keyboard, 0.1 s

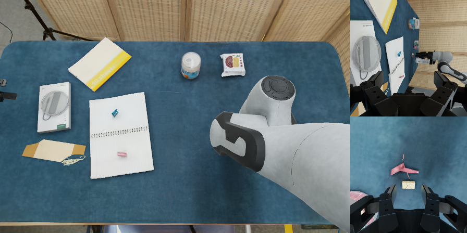R 219 774 245, 2 100 0, -98 2 -21, 44. L -525 667 357, 97 26 0, 26 -97 0, 85. Camera 824, -1 93 37, 100 1 0

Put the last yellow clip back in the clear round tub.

R> f2 L> x1
